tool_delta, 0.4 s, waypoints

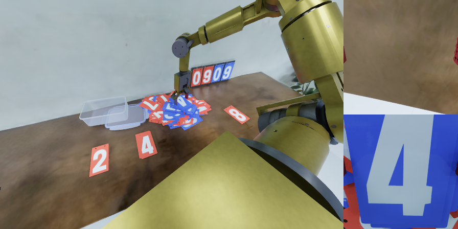R 59 515 571, 0 100 1, -79 1 -61, 83. L -609 452 38, 0 100 0, 81 0 58, 83. Base. Head -35 48. Camera 557, 0 75 66, 100 1 0

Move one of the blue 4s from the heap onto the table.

R500500502500500500500 E501500
